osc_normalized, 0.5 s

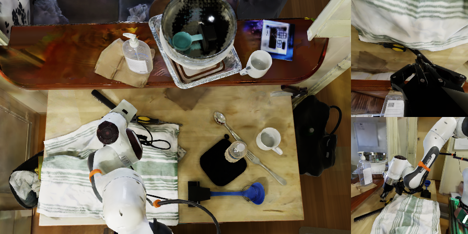R 585 233 107, 37 9 -93, -23 97 0, 13. Camera 283 -32 1445, 24 4 -97, 14 -99 0

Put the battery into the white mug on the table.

[0.041, -0.455, 0.085, -0.008, 0.063, -0.272, 1.00]
